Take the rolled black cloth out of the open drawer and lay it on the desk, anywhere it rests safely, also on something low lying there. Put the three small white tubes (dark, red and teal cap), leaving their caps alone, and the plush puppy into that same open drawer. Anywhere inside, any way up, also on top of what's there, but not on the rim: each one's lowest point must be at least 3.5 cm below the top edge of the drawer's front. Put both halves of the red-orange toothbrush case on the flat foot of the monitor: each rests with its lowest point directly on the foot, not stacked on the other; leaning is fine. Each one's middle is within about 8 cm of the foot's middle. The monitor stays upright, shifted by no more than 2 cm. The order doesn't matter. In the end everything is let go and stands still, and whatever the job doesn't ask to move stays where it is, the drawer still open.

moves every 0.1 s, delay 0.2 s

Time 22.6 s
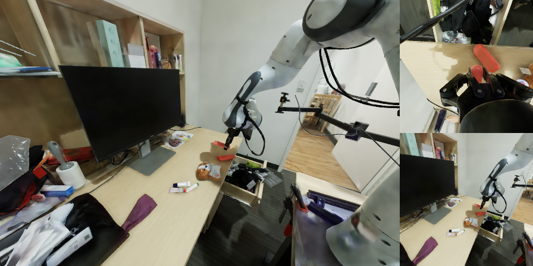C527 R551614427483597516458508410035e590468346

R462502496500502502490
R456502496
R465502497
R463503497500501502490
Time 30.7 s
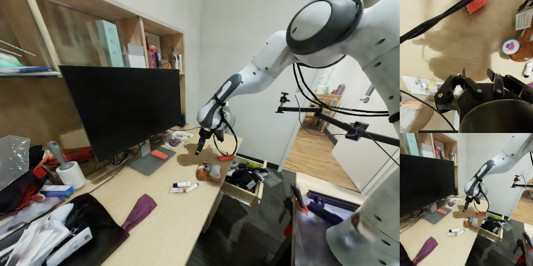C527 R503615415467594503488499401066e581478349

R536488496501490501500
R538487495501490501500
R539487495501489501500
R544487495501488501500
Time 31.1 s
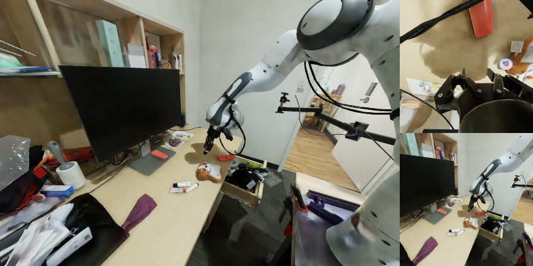C527 R516615416467594500497499400066e591476352

R535487495500490500500
R538487496500490500500
R539487496501489501500
R543487497501488501500
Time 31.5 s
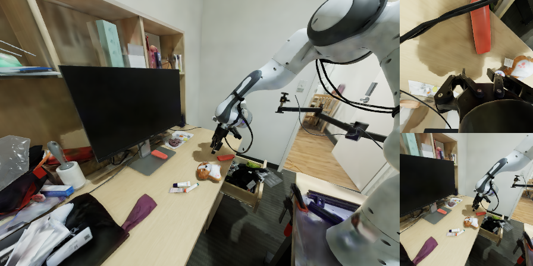C527 R526614417466594498504499400066e598474353

R535488496501490501500
R537488497501490501500
R538488497501489501500
R542487497501488501500
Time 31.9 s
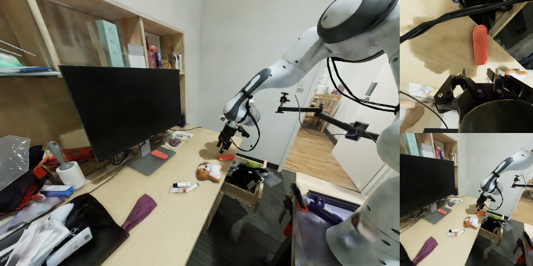C527 R539613418467594495513499401066e606472353

R534488497501490501500
R531492497501490501500
R526496496501490501500
R523498496501490501500
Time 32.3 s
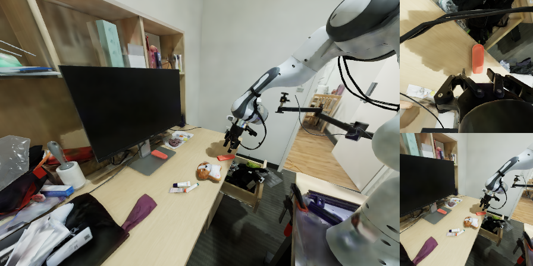C527 R551613419467594491521499402066e612471352

R520499497501491501500
R517500498502492501500
R511499498502494501500
R505502497501495501500
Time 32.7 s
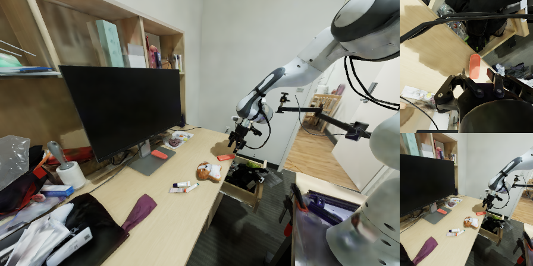C527 R558614419468594489528498404066e616471352

R500504497501496502500
R498506498501497502500
R498508499501497502500
R498508500502498501500
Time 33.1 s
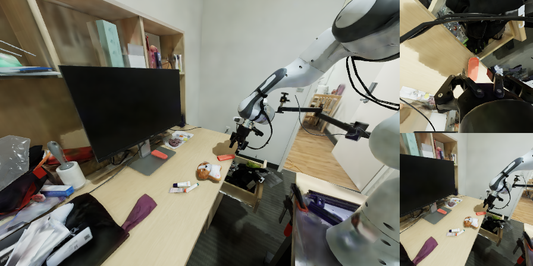C527 R560615419469594488531498405066e617471352

R498508502502498501500
R498505504503498501500
R499503506503499501500
R499501507503499501500
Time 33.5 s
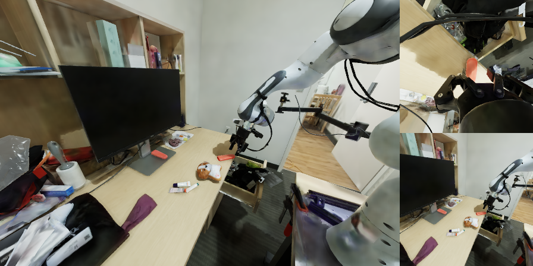C527 R560617417469594486532497405066e618473353

R499500507503499501500
R499500507503499501500
R499500507503499501500
R499500506503499501500
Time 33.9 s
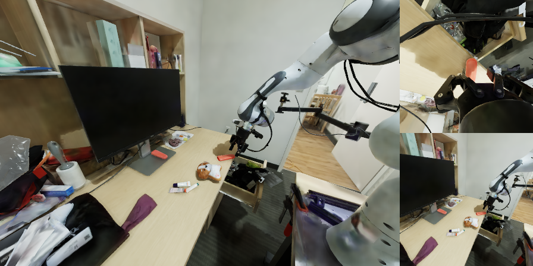C527 R560618416469594486532497405066e618473353

R499500504
R499501502
hold
hold
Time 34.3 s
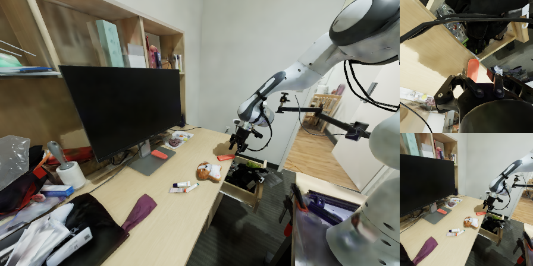C527 R560618418468594488532499405066e618473354

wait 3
R497505501500499501500
R496512502
R494518502
R493522501
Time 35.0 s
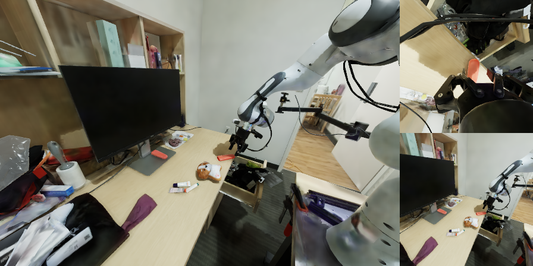C527 R560618418468594489533500406066e618473354

R492521501
R493518500
R494513501
R496509501
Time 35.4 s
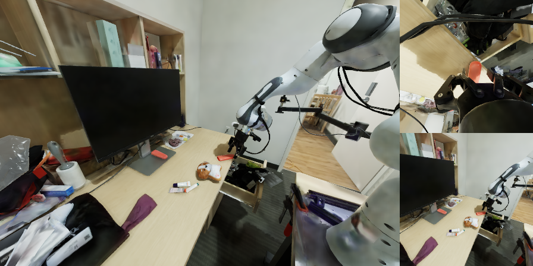C527 R558624418467594488533500406066e617478357

R498506501
R499505501
R500503501500499499460
R500502501500499499460
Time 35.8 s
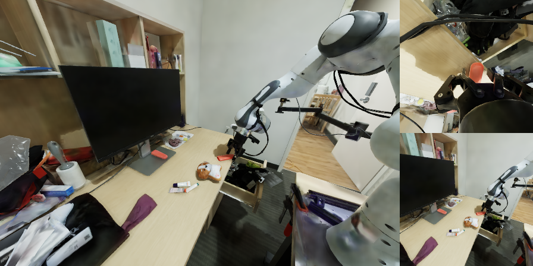C527 R557627418467594488533500406066e617480358

R500501501500499499460
R500502498500499499460
R501501496500499499460
R501501496500499499464
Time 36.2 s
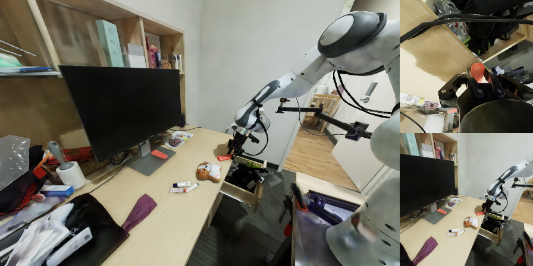C527 R557627419467594489533500406040e616480358

R501501496500499499464
R501501496500499499464
R501501496
R501502496
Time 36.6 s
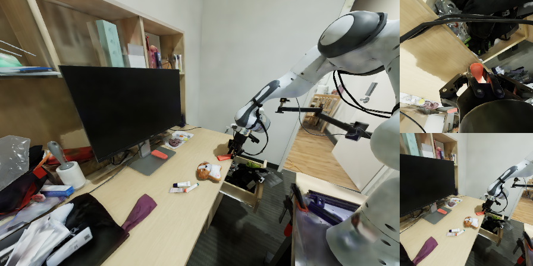C527 R557626419467594489533501406037e616480358

R501502496
R501501496
R501496496
R501490496
R501478496
R502466496
R502462495
R502461491
R503470487497500499490
R504479485497500499490
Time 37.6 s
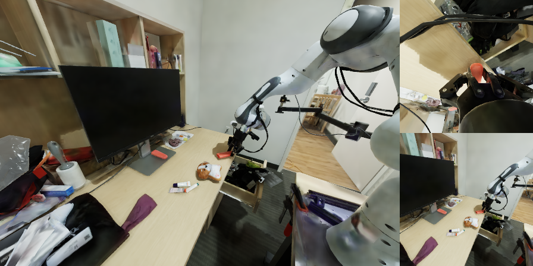C527 R557621422467594491534503406036e616477356

R504486485497501499490
R504490486496501500490
R503491487496501500490
R503491488497501500490
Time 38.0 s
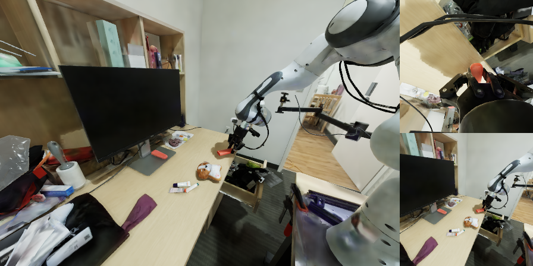C527 R557617421468594491535503406036e616474354

R503491490
R502492493
R501494495
R499497498
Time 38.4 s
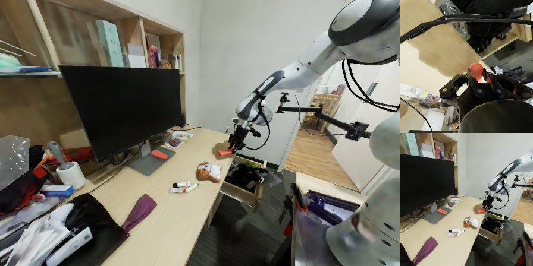C527 R558616419467594489535501406036e617473354

hold
R499502501
R499503502
R500502502
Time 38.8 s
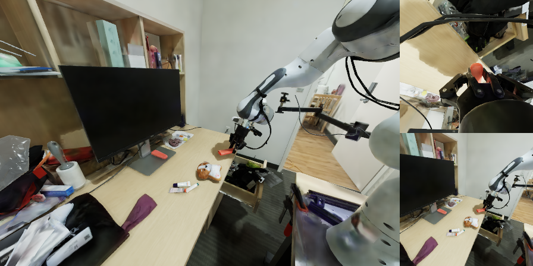C527 R558614418468594488534500406036e617471352

R500502502
R500502502
R500502502
R500502502
R500502502
R495498501500503500490
R490494500500506500490
R476493497500509500490
R463493494501510500490
R455493491502510499490
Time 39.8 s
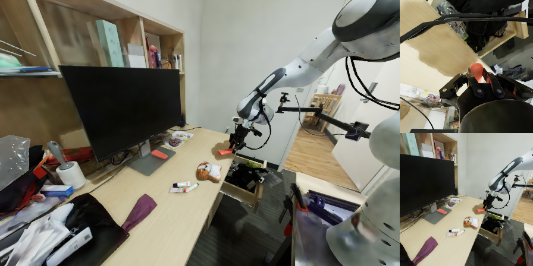C527 R558614418468594488532499405036e617471352

R451495488502510499490
R451496487502511499490
R453496487502511499490
R468497491502509498490
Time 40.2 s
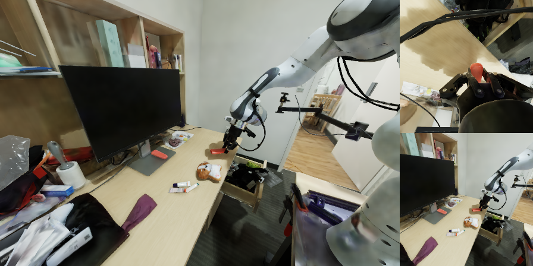C527 R544613415465593491521499402036e611471352

R469498492502509498490
R468499493502510498490
R463499492502511498490
R469499493502509498490
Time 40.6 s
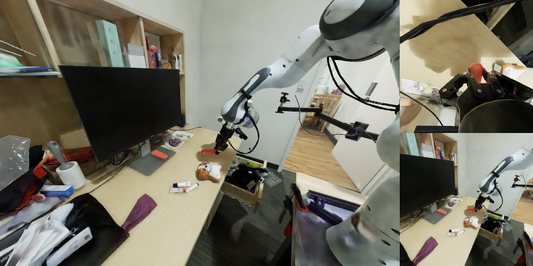C527 R532613412465593494513498401036e604471352

R466499493502509498490
R464499495502510498490
R459499495502511499490
R466498498502509499490
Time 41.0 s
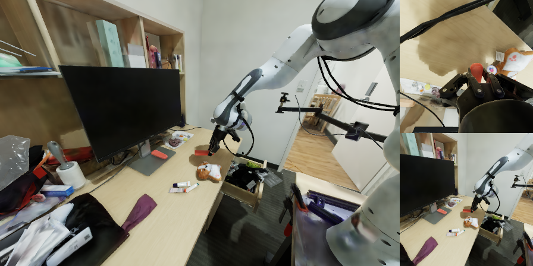C527 R520613408465594497502498400036e596472350

R464499497502509499490
R462500497502510499490
R457501497502511499490
R464502498502509499490
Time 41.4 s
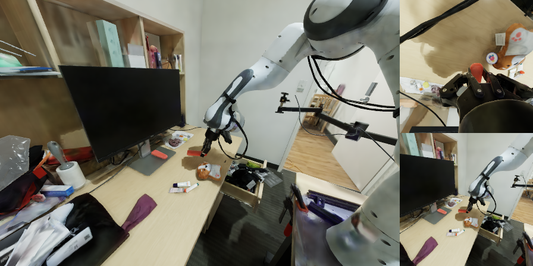C527 R511613405465594500494498400036e589472348

R461503497502509500490
R459505497502510500490
R454506497502511500490
R462506498503509500490
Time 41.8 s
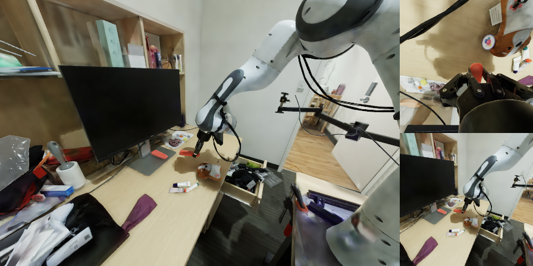C527 R498612402466594504483498401036e579473344

R459506497503509500490
R458507497502510500490
R453506497502511500490
R461506499502508500490
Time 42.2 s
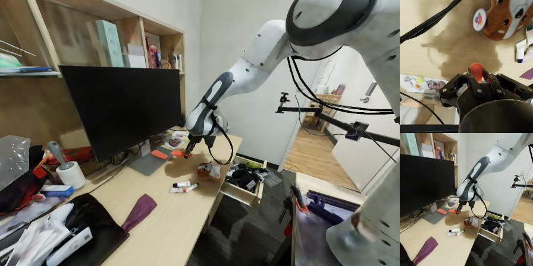C527 R489612400467594507475498403036e572475340

R459507497502508499490
R458507497502509499490
R453507495501511499490
R461507495501508499490
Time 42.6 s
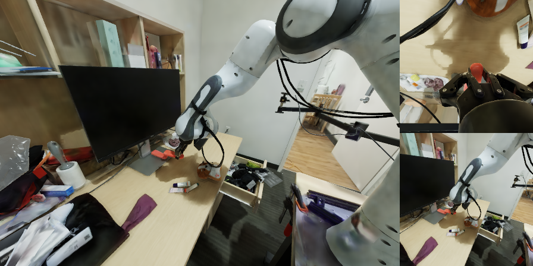C527 R477612397467594511465499406036e563478336

R458507494501507499490
R457508495501508499490
R453508495501509499490
R461508496501507499490
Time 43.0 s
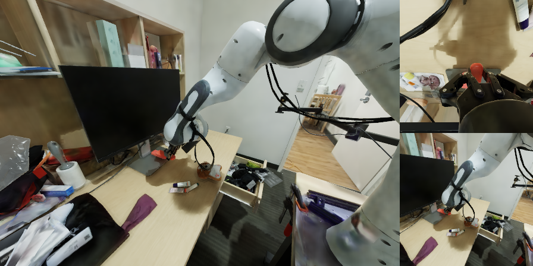C527 R464612395469594515455499411036e554482329

R460513496501506498490
R462516499501507498490
R463518501501507498490
R467517501502505499490
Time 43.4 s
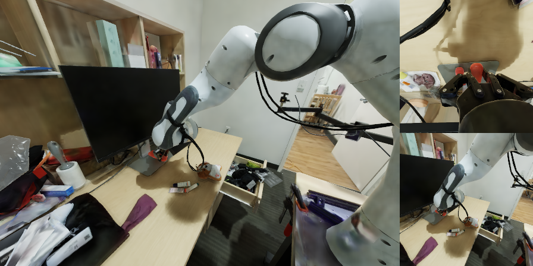C527 R453613392470594517448498415036e548488324

R473520503502503499490
R480521504
R486520505
R489518505
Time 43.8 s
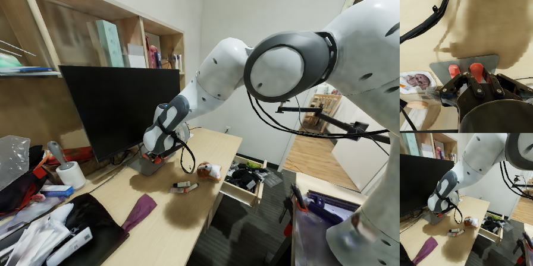C527 R446616392471594518443498418036e544495322

R490516504
R491512502
R493512501
R495512500
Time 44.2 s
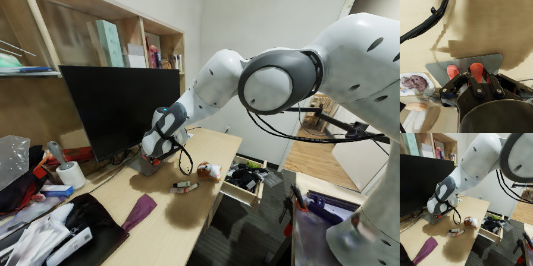C527 R443620393471594519442499419036e542501323

R496514500
R497512499
R497510499
R497507499
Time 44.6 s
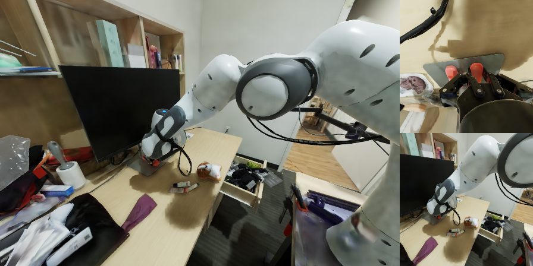C527 R442622394471594519442499419036e542503323

R497506500501498498522
R498505500501498498522
R498505499501498498522
R499505499501499498515
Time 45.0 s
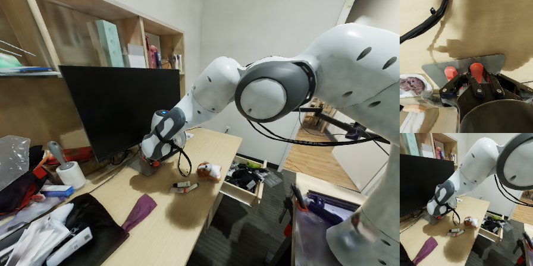C527 R442623394471594519442499419040e541505323

R499504499501499499506
R499503499
hold
hold
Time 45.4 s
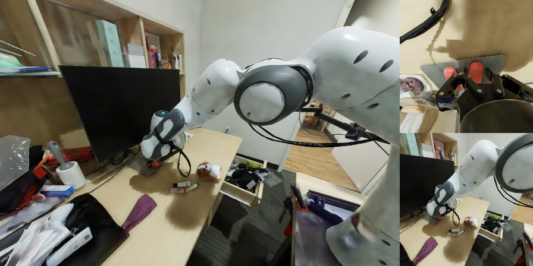C527 R442624394472594519442499418059e541506323

hold
hold
hold
hold
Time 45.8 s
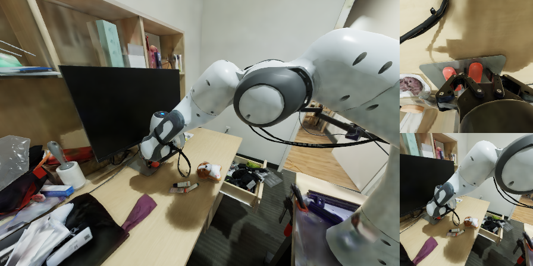C527 R441625393472594519443500418059e541506323

hold
hold
hold
hold
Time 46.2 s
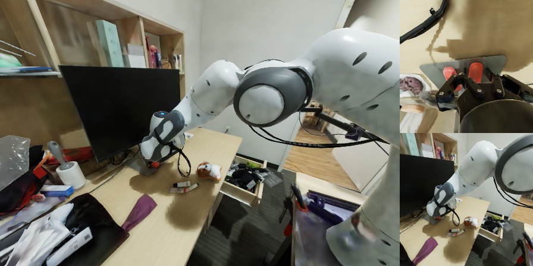C527 R441625394472594520443500418059e541506323

R504490498
R507481496
R518463491500498499520
R529447486499496498520
R543452488499495497517
R554463490499494497507
R562477493499494497500
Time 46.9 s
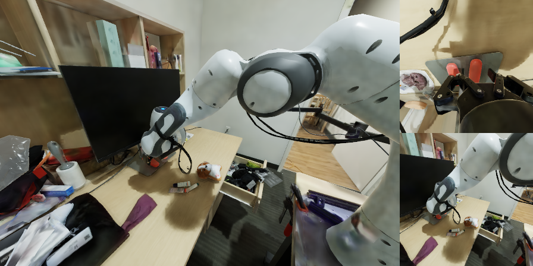C527 R442619394472594520443500418071e542501322

R552488494499494498500
R550493495499494498500
R548495496498493499500
R550495497498493500500
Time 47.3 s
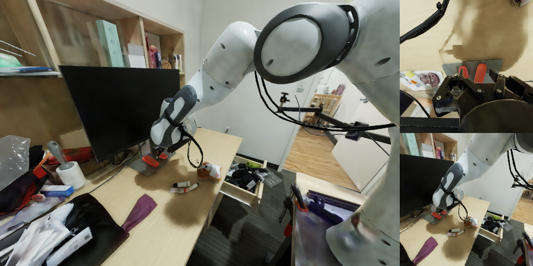C527 R457611395475595519445503416078e548486322

R541493497499494500500
R542492499499494500500
R543491498499493500500
R546492499499493500500
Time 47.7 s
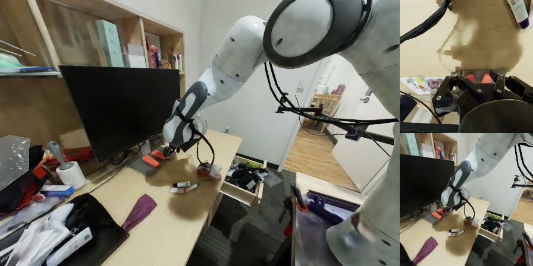C527 R470612397477596517448503415078e553481325

R539491499500494501500
R541491500500494501500
R542491499500493501500
R546492500500493500500
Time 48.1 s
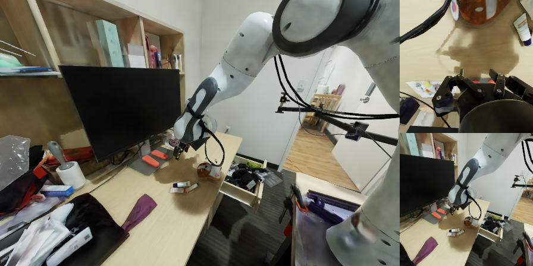C527 R482612399478596516451503413078e558476328

R538491500500494500500
R539491501500494500500
R540491501500493501500
R544491502500493501500
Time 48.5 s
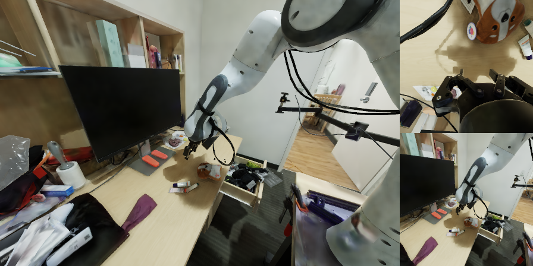C527 R494613401479597514454503411078e564473332

R538491502500494501500
R539491503501494501500
R540491503501493501500
R544491503501493500500
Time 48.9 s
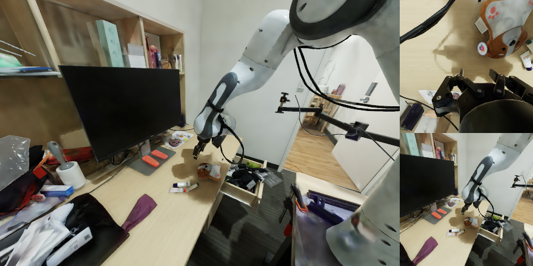C527 R506613403480597512457503410078e570470335

R536491502501494500500
R537490503501494500500
R538490503501494501500
R543491504501493501500
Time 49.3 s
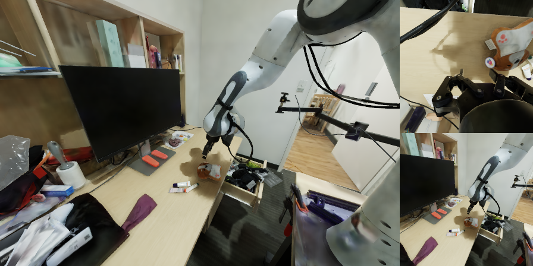C527 R519614405481598511460503408078e577468338

R536491504502494501500
R538491505502494500500
R539491505502494500500
R542491505502493500500
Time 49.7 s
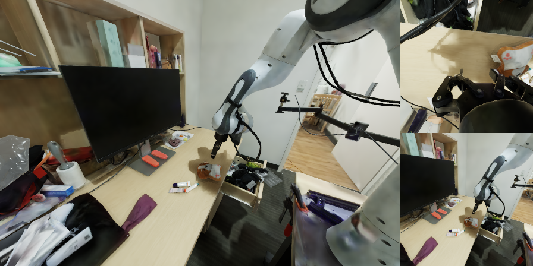C527 R530614407482598510464503407078e583466340

R535491504502494501500
R537491505502494500500
R538491506502494500500
R542491507501494500500
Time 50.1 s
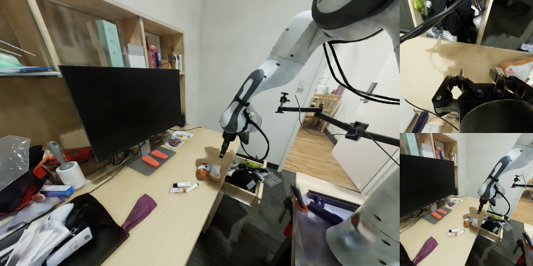C527 R542615409483598509467503406078e589464341

R534491505501494500500
R536492505501494500500
R538492505501493500500
R542493505500493500500
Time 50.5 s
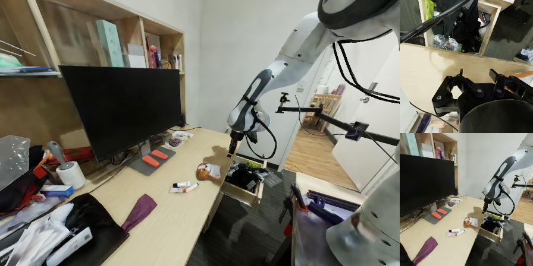C527 R554615412484598509470504405078e595464343

R535492504500494500500
R535498504500494500500
R534504505500493499500
R536510506500492499500
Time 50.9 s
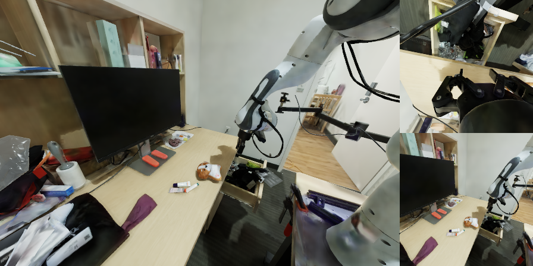C527 R566616415485599508473504404078e601464344

R528510505500493499500
R522522506500495500500
R517532508500496501500
R514541512501497501500
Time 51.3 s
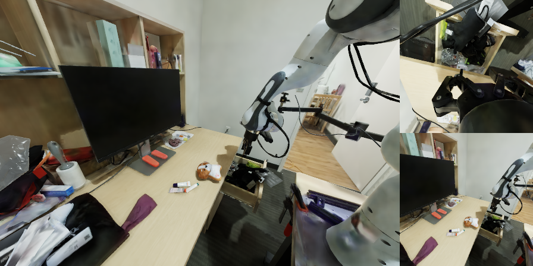C527 R576618415487599507478504403078e605465346

R511536515502497501500
R506538516503497501500
R501536515503498501500
R498533515503498502500
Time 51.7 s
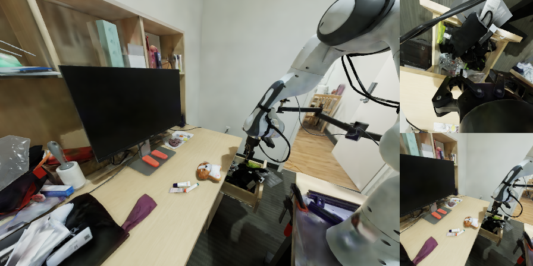C527 R581628415488599505479502402078e607471352

R497530514503498501500
R497525514503498501500
R498518513503498501500
R499514512503498501500
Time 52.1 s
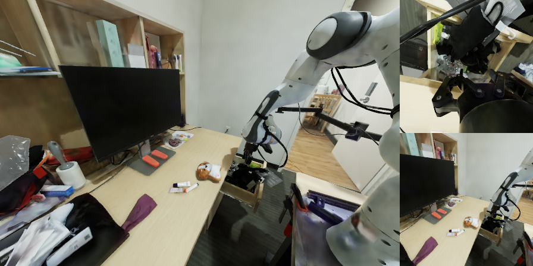C527 R581637416487599504479501402078e607478357

R499512512503498500500
R499511511504498500500
R499511511504497500500
R499511510503497500500
